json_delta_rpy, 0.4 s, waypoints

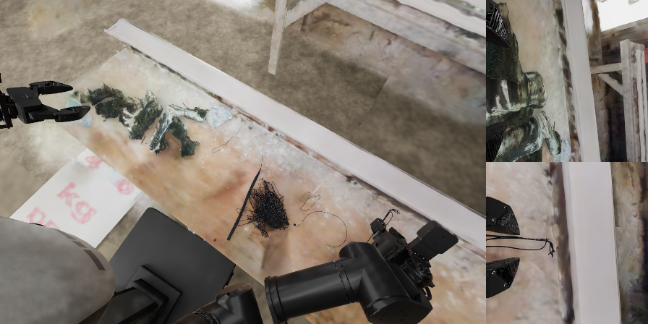R 507 -623 59, 65 -12 -75, -18 -98 0, 30. L 377 349 191, 80 -18 -57, -25 -97 -4, 92. Camera 247 -292 755, 31 19 -93, 50 -87 -1

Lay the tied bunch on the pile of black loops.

{"right": {"position": {"x": -49.2, "y": 139.7, "z": -5.9}, "rotation": {"roll": -0.5, "pitch": 0.2, "yaw": 27.6}, "grip": 0.00}}
